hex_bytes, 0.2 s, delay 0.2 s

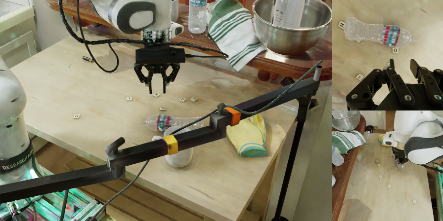R -29 688 1027, 1 100 0, -100 1 -4, 38. Camera 811, 0 60 80, 100 0 0

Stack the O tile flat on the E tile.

7F18008A98057F37B7925
